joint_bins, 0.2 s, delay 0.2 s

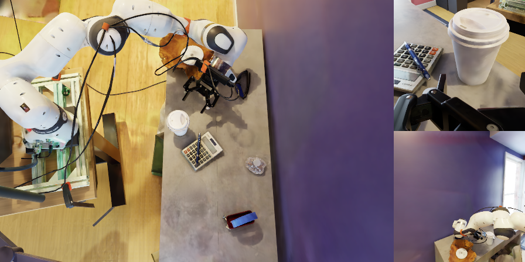R joints 36 74 -44 -60 2 71 -43, 542 -30 84, -67 -61 -42, -68 74 0, 88. Camera 475 -472 1192, 6 29 -95, 98 -18 0

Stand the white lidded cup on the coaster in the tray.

133 124 127 112 128 137 128 254
